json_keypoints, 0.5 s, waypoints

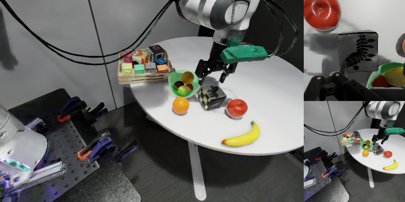R 643 -194 119, -4 -1 -100, -87 49 3, 88. Camera 155 -388 493, 47 53 -71, 75 -66 0
{"arm": {"points": [648.0, -192.5, 239.2, 690.4, -220.5, 117.7, 595.9, -167.8, 120.8]}}

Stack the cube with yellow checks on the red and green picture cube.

{"arm": {"points": [658.8, -209.2, 221.3, 706.7, -233.6, 101.2, 610.1, -184.9, 101.5]}}
